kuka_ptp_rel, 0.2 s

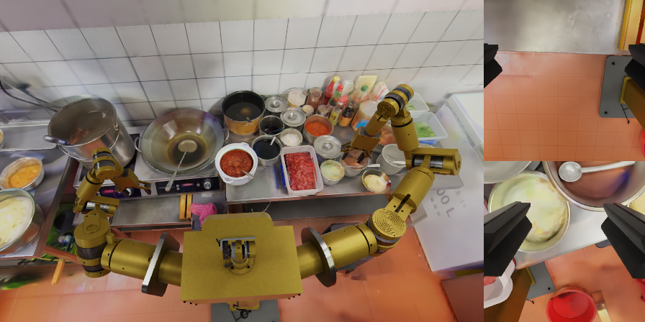R joints -9 26 57 -97 81 138 60, 405 -523 428, 9 -5 -99, -35 -94 2, 57. L joints 33 49 -62 -113 -77 134 -70, 359 483 276, 2 -1 -100, 3 -100 1, 91. Camera -181 -10 1428, 52 -1 -85, -5 -100 -2

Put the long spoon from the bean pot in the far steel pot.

R: PTP_REL {A1 5.07, A2 -0.78, A3 -4.13, A4 3.84, A5 -3.71, A6 -1.06, A7 1.19}
R: GRIP(58.3)
